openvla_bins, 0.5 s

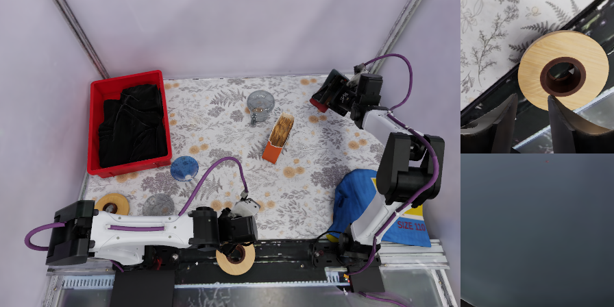R 330 -192 945, -27 -49 83, 83 31 45, 70. L -12 254 781, 25 22 94, 76 57 -33, 34. Camera 892, -2 -48 -88

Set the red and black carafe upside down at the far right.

135 128 172 164 179 96 87 127 128 128 128 127 127 100
